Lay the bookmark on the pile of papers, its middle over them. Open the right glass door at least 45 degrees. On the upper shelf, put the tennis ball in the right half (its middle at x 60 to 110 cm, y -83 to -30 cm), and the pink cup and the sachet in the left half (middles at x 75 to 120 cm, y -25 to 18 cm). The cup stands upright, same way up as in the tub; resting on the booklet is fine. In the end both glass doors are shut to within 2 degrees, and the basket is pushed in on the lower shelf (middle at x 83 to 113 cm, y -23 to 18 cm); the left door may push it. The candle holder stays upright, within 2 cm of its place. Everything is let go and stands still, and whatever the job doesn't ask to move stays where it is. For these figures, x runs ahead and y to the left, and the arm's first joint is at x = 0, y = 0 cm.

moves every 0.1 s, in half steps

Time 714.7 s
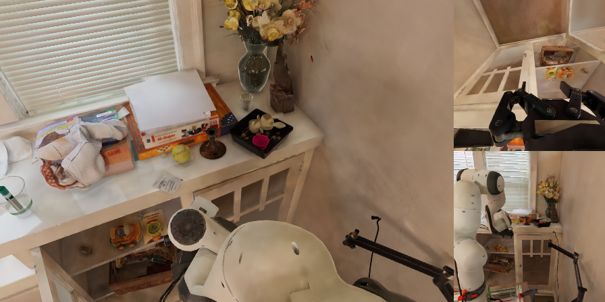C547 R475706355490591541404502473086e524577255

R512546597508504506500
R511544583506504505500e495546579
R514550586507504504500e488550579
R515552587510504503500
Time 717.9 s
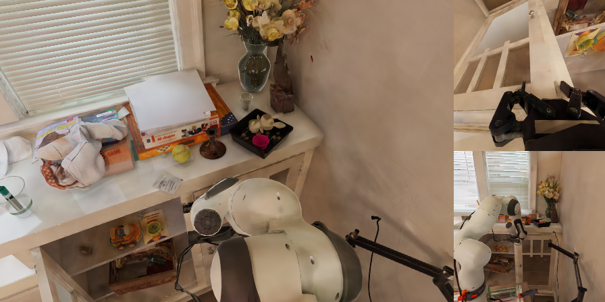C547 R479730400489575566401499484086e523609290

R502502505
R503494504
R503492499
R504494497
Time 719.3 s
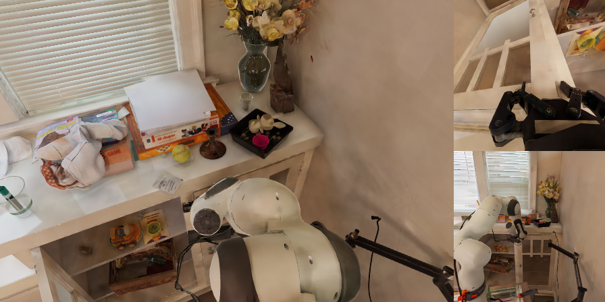C547 R480729401490574566401500485086e523609290

hold
hold
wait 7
R508500506
R519500510
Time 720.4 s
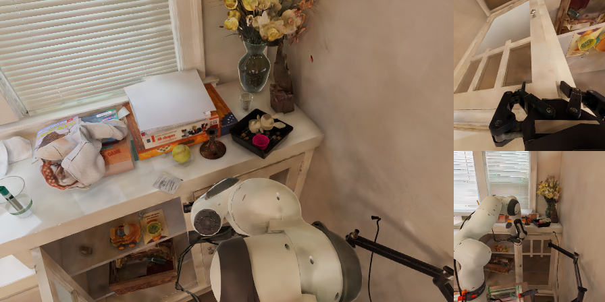C547 R481729400490574566401500485086e523609290

R530500516
R535500520
R525500517
R523500521
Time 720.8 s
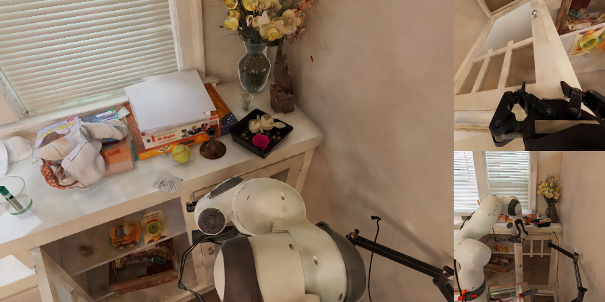C547 R483729400490575566401499486086e525609290

R528500510
R534500500499498497500
R541500486496500498500
R548500473495504497500
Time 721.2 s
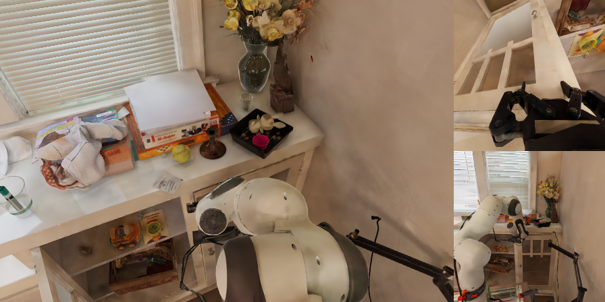C547 R484729399490575565401499485086e525608289

R555500459493506496500
R563500449490508497500
R568500443488512496500
R573500439488514496500
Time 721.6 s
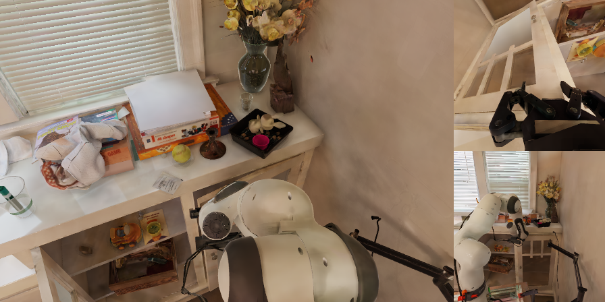C547 R487730392491578562401499487086e526604287

R574500440488514496500
R573500443488514496500
R568500452490514497500
R558500472495512497500
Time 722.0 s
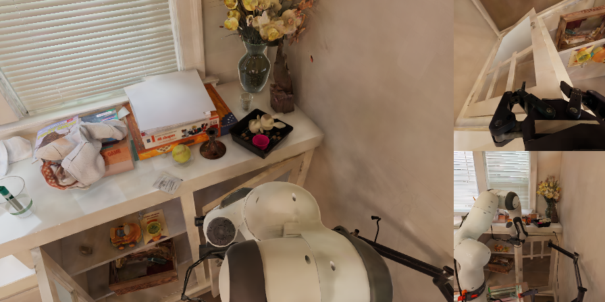C547 R493730383494581558400498492086e527598283

R553500480496510495500
R548500487497510496500
R546500490497510496500
R545500492497508496500
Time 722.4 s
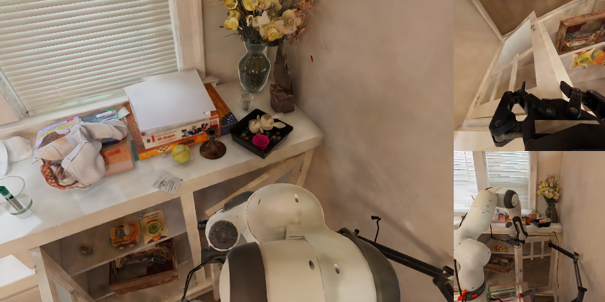C547 R495730379495583556400498494086e527596281

R544500494497508496500
R543500495497508496500
R543500495497508496500
R541500499497506496500
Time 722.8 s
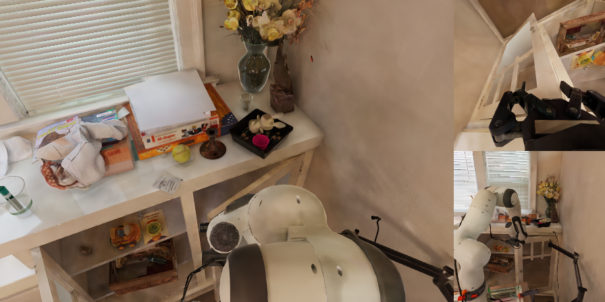C547 R497730376497584555400498497086e527595280

R536500505500504496500
R533500510
R531500514
R528500515
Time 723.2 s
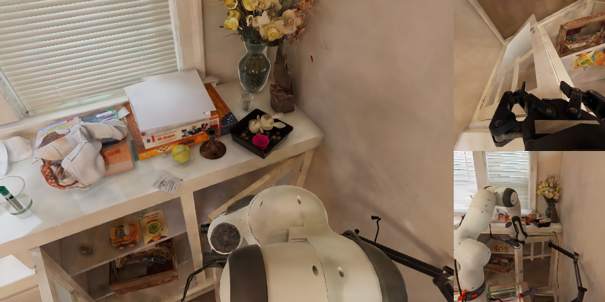C547 R498730375497584554400498497086e527594279

R528500515
R528500515
R528500515
R528500515
R525498513500504496500
R519498510500506496500
R504498505497510496500
R491496500496512495500
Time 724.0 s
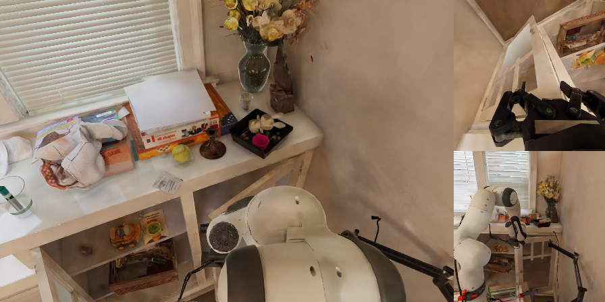C547 R498730375498585553400497501086e526594279

R473494495494516495500
R455492492491518495500
R449486507486526497500
R451480524483532498500
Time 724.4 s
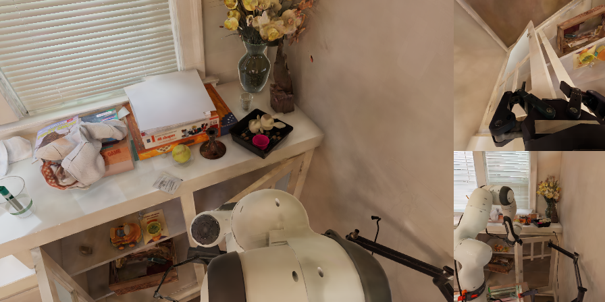C547 R492729375505588548401498515086e521593277

R479478536482532500500
R499478540481528501500
R529480544483522502500
R550484547487520504500
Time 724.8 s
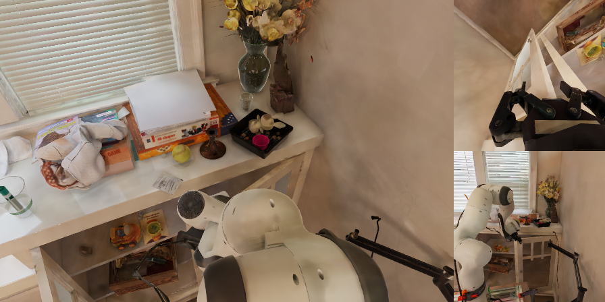C547 R493727378513592537405501532086e521592276

R552488534489512503500
R545492517492508503500
R533494497495502502500
R533494484496500500500
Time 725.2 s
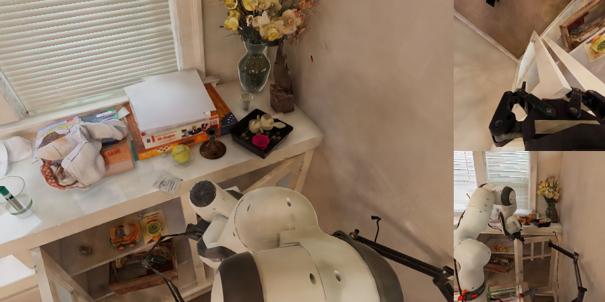C547 R500726378514594532407502537086e525591276

R542490463494500499500
R551486445492500498500
R563484436490500497489
R568482430488498496489
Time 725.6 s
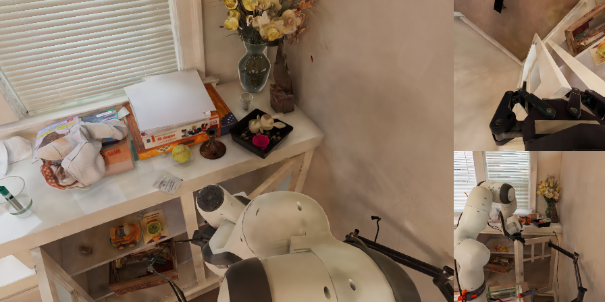C547 R507726370516595528407504537079e527588272

R566482435488498496492
R573484439487498495493
R568482443486496497492
R567480445486496497492
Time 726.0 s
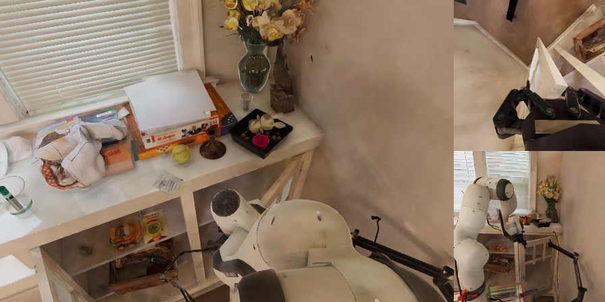C547 R518725360518596521408510537068e530583266

R550482461488496496500
R551480463490496497494
R554480465488494496494
R562480463486492497500
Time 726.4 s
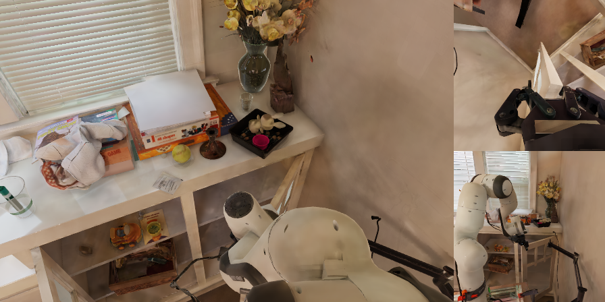C547 R528725352521597514408515535061e531580262

R553482471490494497500
R559482474490492497500
R563482474490492497500
R572482475488492498500
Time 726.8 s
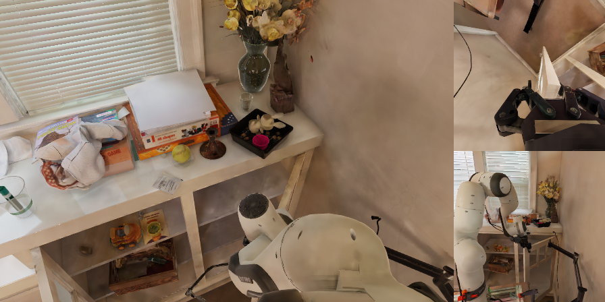C547 R538724345523597508407519532061e533579258

R558482485490492497500
R563482488490492497500
R562484490492492498500
R562484494492492498500
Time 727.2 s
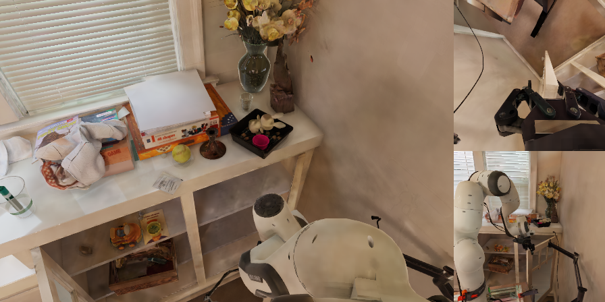C547 R548723340525597502407523529061e535578256

R550484499494492499500
R544484503496494498500
R537486506496494498500
R533486510498494499500
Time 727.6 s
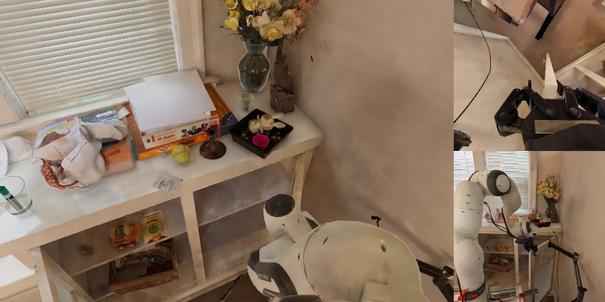C547 R554723337526596498407526526061e536577255

R530486511498494499500
R528486515498494499500
R527486514
R526486516
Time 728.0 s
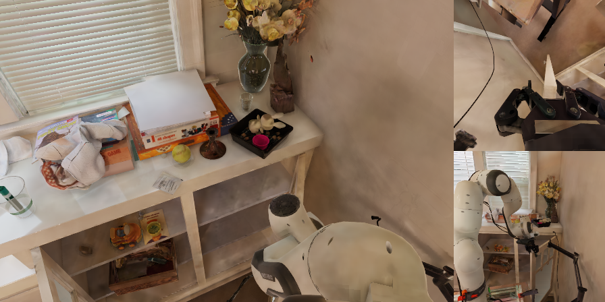C547 R558723336527596497407527524061e537577255

R525486517500494500500
R525486517
R519486519
R514486521
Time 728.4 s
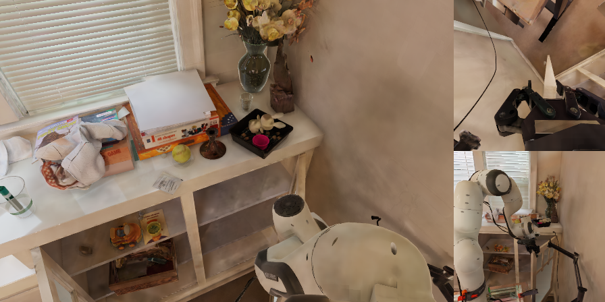C547 R560723335527596496407527523061e537577255

R511488522
R509488523
R506488523
R505490521
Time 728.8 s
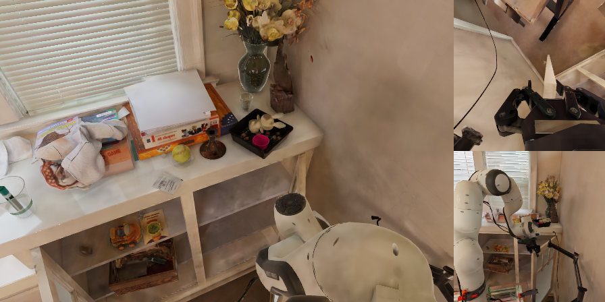C547 R561722336527596497406527522061e537577254

R503494515
R500500509
R498504504
R497506501
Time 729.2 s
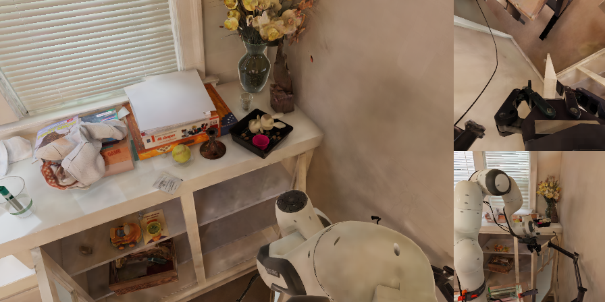C547 R562721338527596498406527522061e537577254

R498506499
R498506499
R498506499
R498506499
R498506499
R497504501
hold
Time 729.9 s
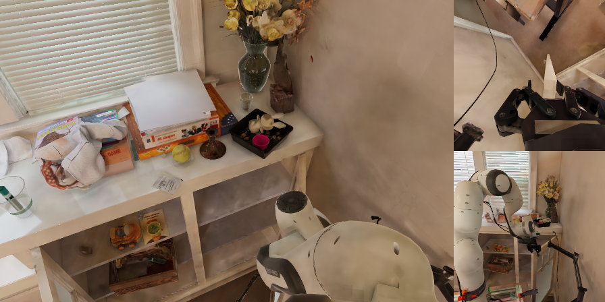C547 R561721337527596497406527522061e537577255

hold
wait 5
R496490500
R493478501
R486448502
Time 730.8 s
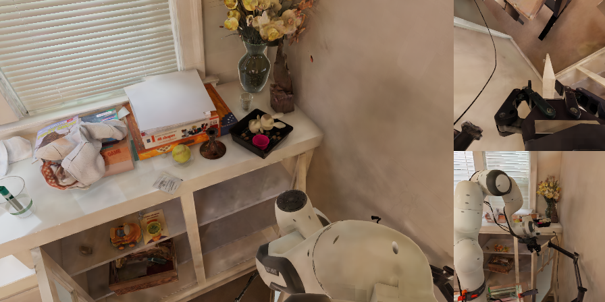C547 R561721338526596498406526523061e537577254

R478418500
R459390505503496499500
R444372511506492501500
R433388517512486504507
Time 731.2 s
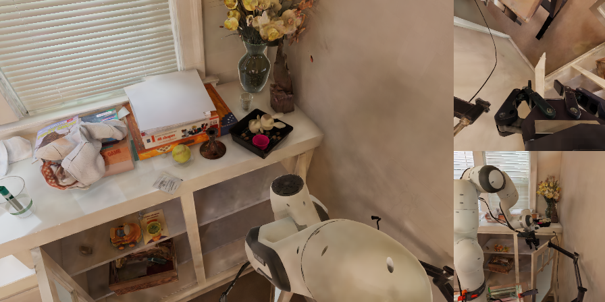C547 R554708342524597500405524522062e532574248

R431408520513484505507
R433430521514482507505
R455460508509486505500
R456466511511486506505
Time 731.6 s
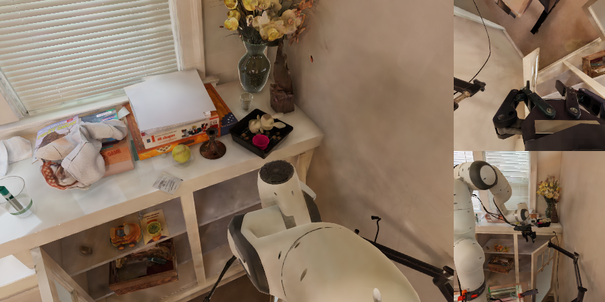C547 R543698347520598508403519516068e527571241

R450464519514484507505
R437458530519482510505
R452464522517486507500
R451462524517486507506
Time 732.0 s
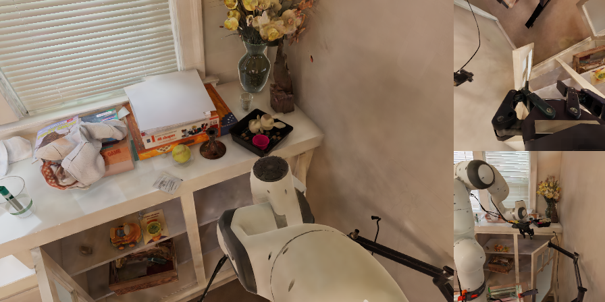C547 R534693352514598515401513510074e526571239

R448458527517484507506
R437454535520482508500
R453462525517486507500
R451462529516486504505
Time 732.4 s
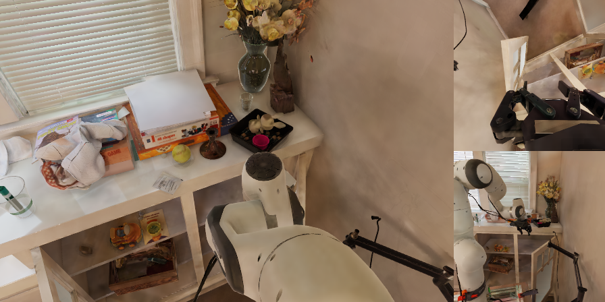C547 R525688357508597523400507504080e524571238

R449462537518486505505
R438458544519484508500
R453466534515488506500
R453468538513488505500
